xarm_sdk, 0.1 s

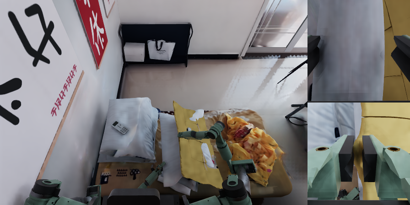R 499 -263 523, 43 39 -81, -4 -89 -45, 8. L 376 -153 280, 70 -71 3, 0 5 100, 70. Camera -109 -61 1609, 65 0 -76, 0 -100 0
right.set_servo_cartesian([499.4, -263.3, 522.9, -151.0, -21.7, -14.0])
right.set_gripper_position(94)
left.set_servo_cartesian([376.0, -152.6, 280.1, 88.1, 2.2, 44.5])
left.set_gripper_position(788)

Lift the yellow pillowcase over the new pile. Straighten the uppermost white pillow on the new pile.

right.set_servo_cartesian([499.1, -263.5, 523.1, -151.0, -21.7, -14.0])
right.set_gripper_position(0)
left.set_servo_cartesian([376.0, -152.6, 280.1, 88.2, 2.2, 44.5])
left.set_gripper_position(850)
